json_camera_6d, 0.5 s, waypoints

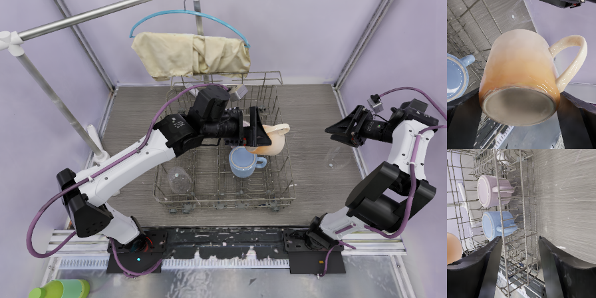R 365 -56 752, -57 -27 77, 65 42 63, 46. L 94 -27 648, 82 -5 56, 57 4 -82, 86. Camera 856, -1 -50 -87
{"right": {"position": [0.365, -0.056, 0.752], "rotation": [0.492, -0.868, 0.067, 0.655, 0.420, 0.628], "gripper": 0.046}, "left": {"position": [0.094, -0.027, 0.648], "rotation": [-0.022, -0.998, -0.062, 0.566, 0.039, -0.824], "gripper": 0.086}}

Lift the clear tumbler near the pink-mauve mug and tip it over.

{"right": {"position": [0.428, 0.001, 0.770], "rotation": [0.214, -0.904, -0.371, 0.938, 0.084, 0.337], "gripper": 0.069}, "left": {"position": [0.054, 0.050, 0.659], "rotation": [0.309, -0.949, 0.054, 0.834, 0.244, -0.494], "gripper": 0.044}}
